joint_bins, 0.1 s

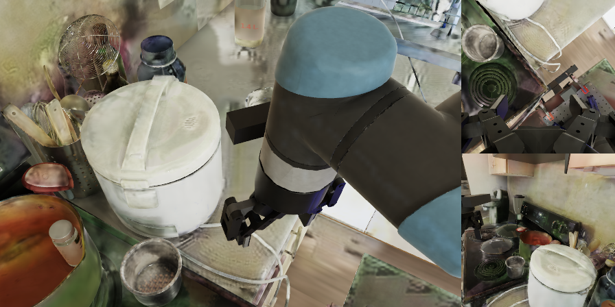R joints -203 -119 119 -96 -91 17, 339 -4 466, 10 -6 -99, -64 -76 -2, 79. Camera 266 247 905, 32 -58 -75, -88 -48 0

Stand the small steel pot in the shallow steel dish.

142 130 146 86 118 133 156
